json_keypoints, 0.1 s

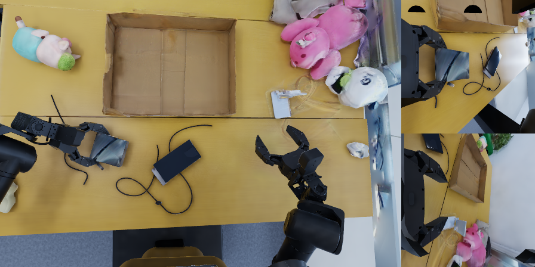R 376 -331 131, 77 25 -58, 29 -96 -3, 108. L 323 230 12, -17 -55 -81, -95 30 0, 88. Camera 295 8 912, 8 -13 -99, -1 -99 13
{"right": {"points": [283.4, -361.8, 200.4, 357.7, -270.4, 132.5, 394.8, -392.6, 128.9]}, "left": {"points": [344.2, 296.6, 109.9, 271.9, 246.4, 12.1, 374.7, 213.8, 12.4]}}

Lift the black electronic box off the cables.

{"left": {"points": [343.7, 298.1, 107.8, 262.2, 250.5, 10.0, 384.2, 212.6, 10.2]}}
